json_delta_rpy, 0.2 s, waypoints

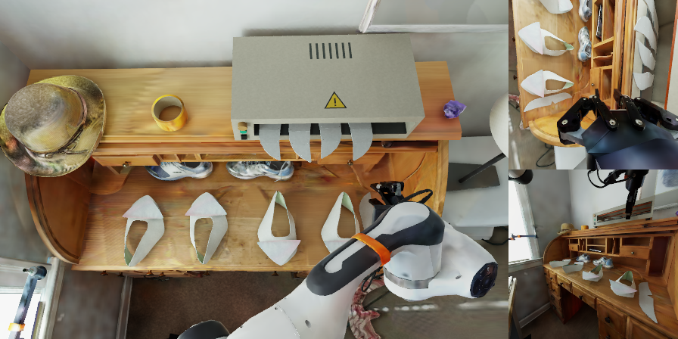R 624 -392 570, 60 34 -73, 73 14 67, 41. Camera 335 -145 1435, 34 8 -94, 16 -99 -2

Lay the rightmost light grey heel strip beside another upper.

{"arm": {"position": {"x": 44.0, "y": 22.1, "z": 46.0}, "rotation": {"roll": 1.5, "pitch": -2.4, "yaw": -0.6}, "grip": 0.45}}
